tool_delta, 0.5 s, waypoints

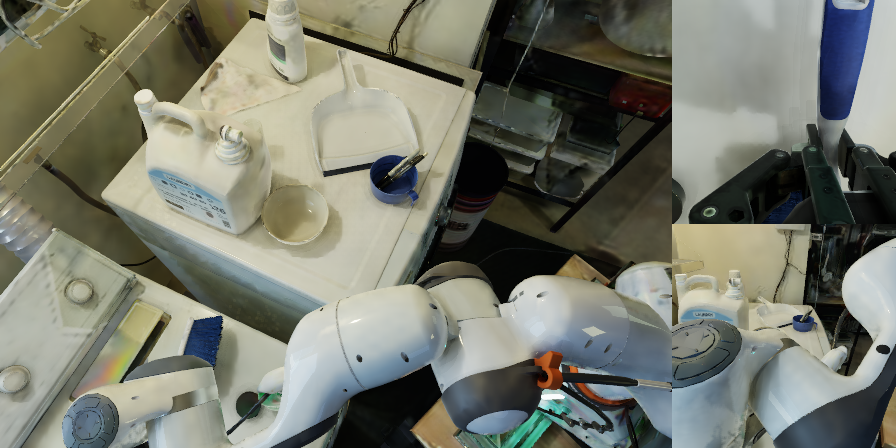R -322 891 71, -10 98 14, -90 -15 40, 16. Camera 969, 0 89 46, 100 0 0

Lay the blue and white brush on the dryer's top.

R507501508499501500484
